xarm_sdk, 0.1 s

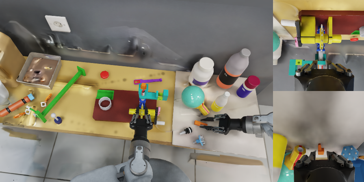R 335 -379 28, 40 73 -56, -88 48 -1, 32. L 439 -111 146, 92 -27 -27, 28 96 -1, 24. Camera 84 -4 991, 45 -10 -89, -23 -97 0
right.set_servo_cartesian([334.9, -379.3, 28.2, -179.4, 55.8, -117.8])
right.set_gripper_position(267)
left.set_servo_cartesian([439.4, -111.2, 146.1, -178.7, 74.3, 164.9])
left.set_gripper_position(197)

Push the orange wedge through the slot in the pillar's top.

right.set_servo_cartesian([337.8, -373.4, 24.4, -179.4, 56.0, -117.8])
right.set_gripper_position(268)
left.set_servo_cartesian([439.4, -111.1, 146.0, -178.6, 74.3, 165.0])
left.set_gripper_position(192)
